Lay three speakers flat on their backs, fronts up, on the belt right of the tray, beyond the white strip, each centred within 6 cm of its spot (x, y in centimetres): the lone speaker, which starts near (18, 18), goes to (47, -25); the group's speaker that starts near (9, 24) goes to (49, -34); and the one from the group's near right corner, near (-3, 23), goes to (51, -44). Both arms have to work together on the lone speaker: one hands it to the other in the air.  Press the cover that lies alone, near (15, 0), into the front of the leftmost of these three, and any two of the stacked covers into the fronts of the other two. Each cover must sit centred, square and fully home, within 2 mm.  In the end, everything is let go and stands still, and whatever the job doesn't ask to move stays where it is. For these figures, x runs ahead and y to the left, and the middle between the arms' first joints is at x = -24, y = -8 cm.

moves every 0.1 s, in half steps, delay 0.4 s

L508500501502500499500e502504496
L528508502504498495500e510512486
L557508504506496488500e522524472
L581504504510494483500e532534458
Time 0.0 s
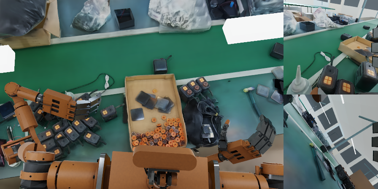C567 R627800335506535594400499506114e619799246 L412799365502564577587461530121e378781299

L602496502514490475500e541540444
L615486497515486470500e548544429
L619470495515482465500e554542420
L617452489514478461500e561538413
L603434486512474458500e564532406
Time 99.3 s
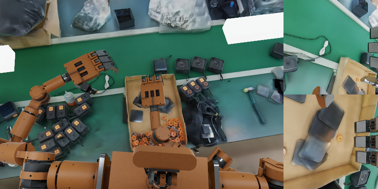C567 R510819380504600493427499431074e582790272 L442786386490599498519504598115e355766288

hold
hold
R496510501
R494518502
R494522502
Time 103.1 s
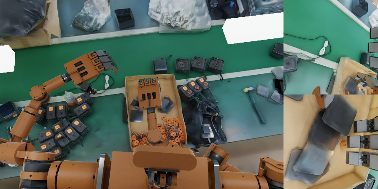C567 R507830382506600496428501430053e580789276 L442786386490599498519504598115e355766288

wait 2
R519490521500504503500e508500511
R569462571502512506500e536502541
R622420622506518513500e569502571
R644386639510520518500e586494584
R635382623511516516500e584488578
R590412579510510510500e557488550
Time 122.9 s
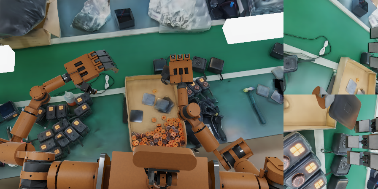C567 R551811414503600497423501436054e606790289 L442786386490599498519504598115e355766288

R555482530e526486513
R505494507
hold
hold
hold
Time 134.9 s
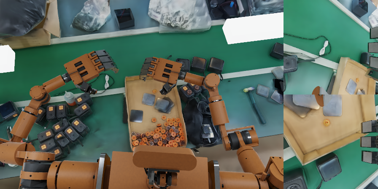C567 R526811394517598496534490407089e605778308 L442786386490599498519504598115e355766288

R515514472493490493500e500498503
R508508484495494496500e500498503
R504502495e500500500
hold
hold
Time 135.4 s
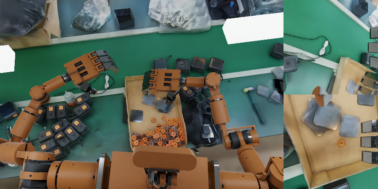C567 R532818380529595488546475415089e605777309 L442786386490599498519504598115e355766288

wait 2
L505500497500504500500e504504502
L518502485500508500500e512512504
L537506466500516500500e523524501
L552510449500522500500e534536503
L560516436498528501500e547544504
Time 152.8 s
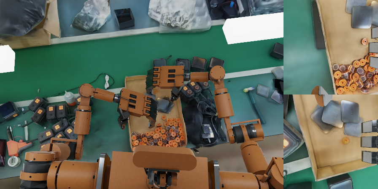C567 R537815383531594487549472417089e609772315 L486809340455587479563548561115e423791296

L489494505
hold
hold
hold
L491494519504492495500e498502497
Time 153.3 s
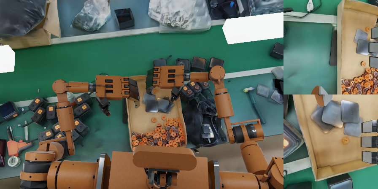C567 R537815383531594487549472417089e609772315 L466797355470593480556534576115e415790300

L467480567516474489500e492504496
L430466615527454483500e485504496
L398456633533446481500e481504494
L388456615531450485500e481504494
L414468573519464492500e485502496
L464486528508484497500e493502497
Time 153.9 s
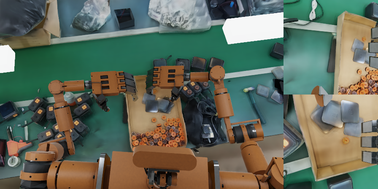C567 R537815383531594487549472417089e609772315 L462794365479596484547524585115e414790300

L493498505
hold
hold
hold
R498500501e500498500
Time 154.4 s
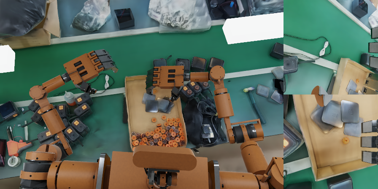C567 R537815383531594487549472417089e609772315 L442786386490599498519504598115e410791299

R493502507504502502500e499502498
R483502514510504503500e499508491
R474502518512508506500e500514486
R467502523514512510500e499520481
R462502526517514510500e498522477
R459500529517516510500e499524474
R457496530518520512500e498528470
R456494528521522512500e498532462
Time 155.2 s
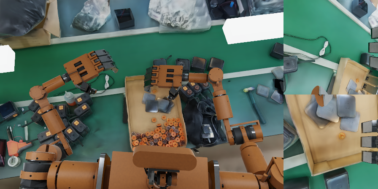C567 R533815387527596493546480414089e609774313 L442786386490599498519504598115e410791298

R456490524522524514500e498532460
R459486522520526515500e499532457
R465484517518528515500e498530455
R470484509516528516500e497530451
R477484502513530515500e498530448
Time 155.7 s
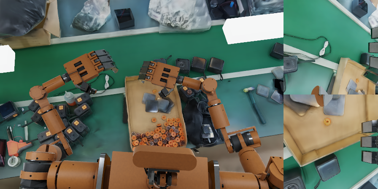C567 R523814395518598507531502405089e608781304 L442786386490599498519504598115e410791298

R484486494510532515500e499528447
R493490490508532511500e499526447
R499494478504532512500e498524445
R506498474500532510500e498522445
R510506461495532511500e497520443
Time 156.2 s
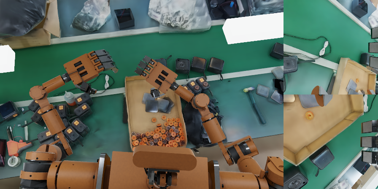C567 R515809399509597521503520402089e608789292 L442786386490599498519504598115e410791298

R518512460495532506500e498516445
R521518453492530506500e499514447
R520524449486528505500e500512451
R519526443485524503500e499510454
R519528440485522503500e499508457
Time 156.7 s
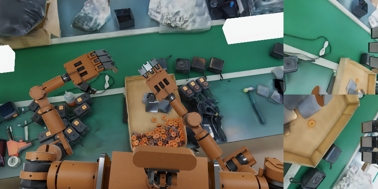C567 R517808392506598521472522406089e607795277 L442786386490599498519504598115e410791298

R519528443484520501500e498506460
R519528447486516500500e499504464
R514524454488512501500e501502470
R511520460489510498500e499502478
R508516470492508499500e500502486
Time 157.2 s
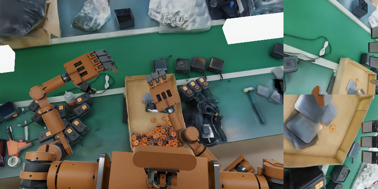C567 R522814378508599509450511414089e607798265 L442786386490599498519504598115e410791298

R505510482496504501500e500500490
R503504493e499500496
hold
hold
hold
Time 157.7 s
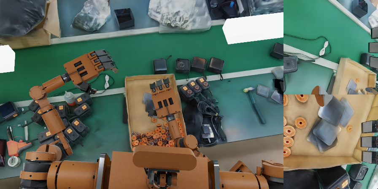C567 R525819368508600499442504419089e607798259 L442786386490599498519504598115e410791298

hold
R496508501
R494518502499498498500
R492524503499498496491
R492526503499498496491
R492526503499498496500
R492524503499498496493
R492526503499498496495
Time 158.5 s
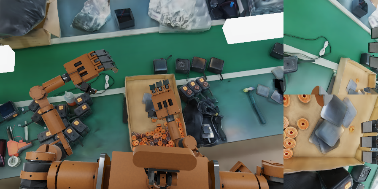C567 R525822367509600498442503419083e607798259 L442786386490599498519504598115e410791298

R494522502
R497520502
R498520501
R500514500
R500510500
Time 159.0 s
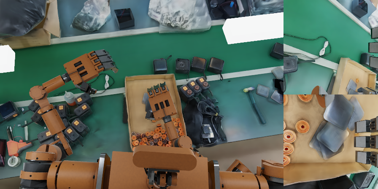C567 R523829368512599497444504418073e605798260 L442786386490599498519504598115e410791298

R501512502
R501512502
R500510503502498499500
R498506504503496498492
R496502505503496498492
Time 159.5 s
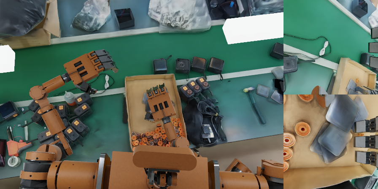C567 R522833368513599497444505417073e605798261 L442786386490599498519504598115e410791298

R500502503502496499496
R501502502500498500495
hold
hold
R500496500
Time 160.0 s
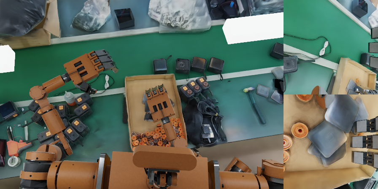C567 R521834368513599499446506416061e606798262 L442786386490599498519504598115e410791298

R500494500
R500490500
R500486500
R498480501501500502496
R499478498
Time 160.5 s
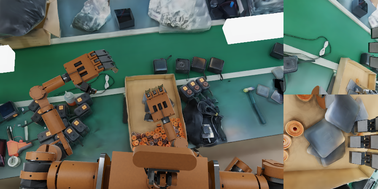C567 R521834369514599499447507415059e606798262 L442786386490599498519504598115e410791298

R499482498
R498488501
R500494500
hold
hold
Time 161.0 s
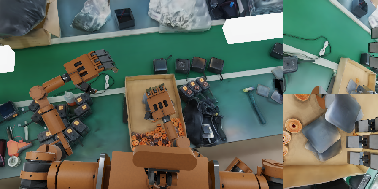C567 R522829369514599500446508416054e606798262 L442786386490599498519504598115e410791298

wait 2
R499502506e501500509
R497504520497496500500e510498528
R499504540497492500500e521494554
R504502558497488502500e532490577
R511498575496488501500e541480593
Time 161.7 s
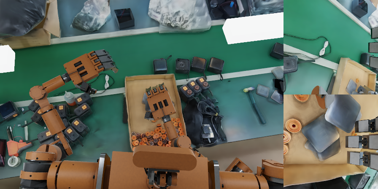C567 R521828369513599500447507416054e607798263 L442786386490599498519504598115e410791298

R519488589496490501500e542470605
R526474599495490503500e547460609
R535460605496492505500e547450606
R539446604497496507500e545444598
R538438593497498507500e539444583
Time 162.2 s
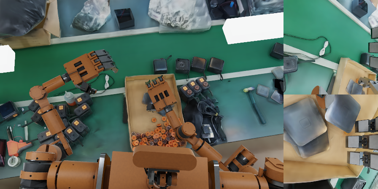C567 R522829383513599497454504411054e613795279 L442786386490599498519504598115e410791298

R536436580499498506500e533448567
R528446561499498506500e524458549
R516466537e515472528
R505486514e505490511
R501496502
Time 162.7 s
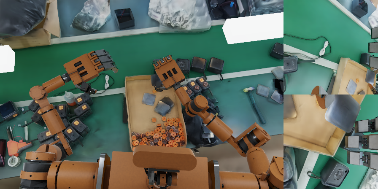C567 R531817408508600495458499409054e624783304 L442786386490599498519504598115e410791298

hold
hold
hold
hold
R515506514498502501500e502496503
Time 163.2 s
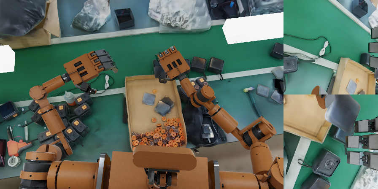C567 R535810415507600495459498409054e628777310 L442786386490599498519504598115e410791298

R554516553494506499500e512478521
R600518591490512497500e526456540
R635504613490518500500e533442547
R631486603494518502500e530446540
R595480573497512502500e521460527
R538490530e508484511
R502494506
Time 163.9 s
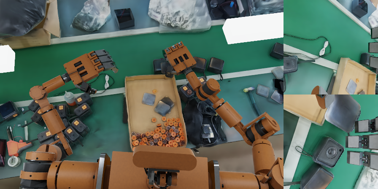C567 R549814428507599489454493412054e630772315 L442786386490599498519504598115e410791298

hold
hold
hold
R505508497500502500500
R508516494
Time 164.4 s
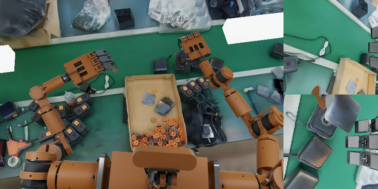C567 R566811441505599486447491416054e634765320 L442786386490599498519504598115e410791298

R510522493500504500500
R514522492e488530476
R517524493500504500500
R504514495
R505516497
R507522495500502500500
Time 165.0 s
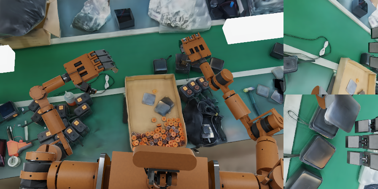C567 R568814440505599487445492417054e634768318 L442786386490599498519504598115e410791298

R505516497
R503520498
R500520500
R500518500
R500516500
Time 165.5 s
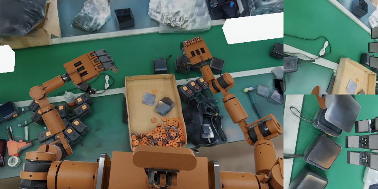C567 R570819438504599486444491418054e631773314 L442786386490599498519504598115e410791298

R500512500
R500510500
R500506500500500500519
R500502500500500500519
R500496500500500500516
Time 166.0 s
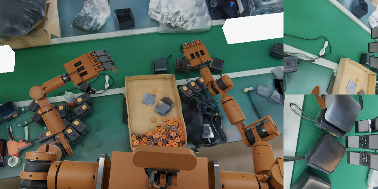C567 R570824438504599486443491418054e628775312 L442786386490599498519504598115e410791298

R500490500500500500511
R500482497
R498476494
R502478496499502498500
R501488487494502499500
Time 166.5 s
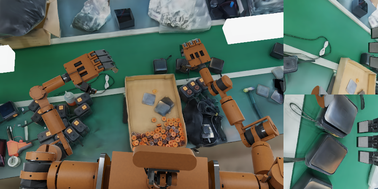C567 R570825438504599486444491418082e628775312 L442786386490599498519504598115e410791298

R499488478492502499500
R498488477492502496500
R499490478493502497500
R499494488
R500496490496500498500
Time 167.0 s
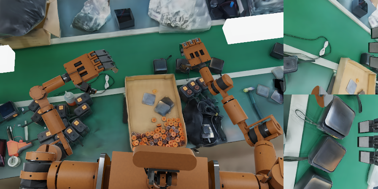C567 R569820435504598483443489419083e632773313 L442786386490599498519504598115e410791298

R499496484495502496500e497508492
R499494484494502499500e494514487
R496494483494502502500
R496496483
R498496487496500498500
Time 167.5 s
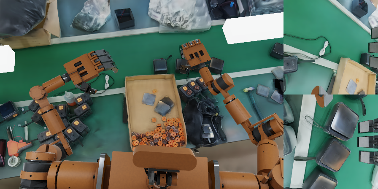C567 R569818431507597479442487420083e636771314 L442786386490599498519504598115e410791298

R500498490
R500500490497500500500e493508493
R500498493e491510491
R497496492497502500500
R499498491
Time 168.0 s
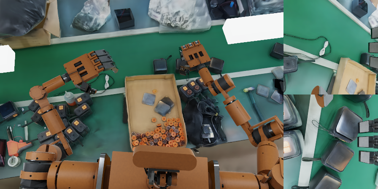C567 R568817427508596474441483421083e636773312 L442786386490599498519504598115e410791298

R498496494497500500500
R499496496
R500498493e491508494
R499498496497500500500e490510492
R498498497
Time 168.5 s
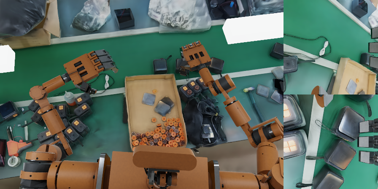C567 R569816425509596472440483422082e635774311 L442786386490599498519504598115e410791298

R497498495
R499498496
R499498496499502498500
R501498494
R502498496
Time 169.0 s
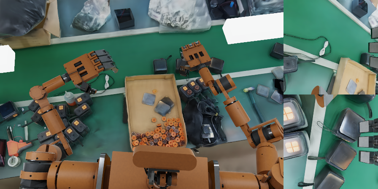C567 R569815424509595471440482422082e634774311 L442786386490599498519504598115e410791298

R499498496497500500500
hold
R500500497e487510492
R499496498e486512490
R496498498
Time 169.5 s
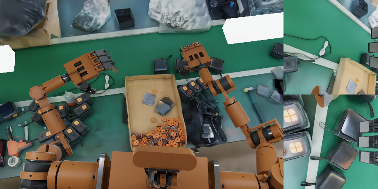C567 R569815423509595470439481423082e634775310 L442786386490599498519504598115e410791298

hold
hold
hold
R500506500
R502512499
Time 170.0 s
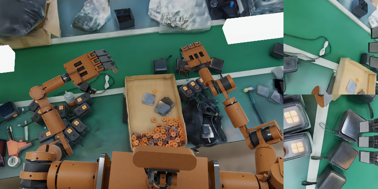C567 R569814423509595469439481423082e633776310 L442786386490599498519504598115e410791298

R503518498
R502520499
R503518500
R502514499
R502510499500498500500
R503508500500496500500
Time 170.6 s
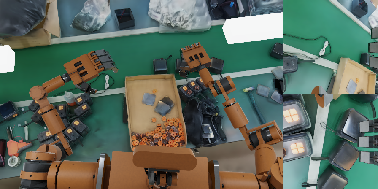C567 R569816422509595469439481423082e633777309 L442786386490599498519504598115e410791298

R501508502
R503510500e497504495
R502510499
R500510500
R500506500
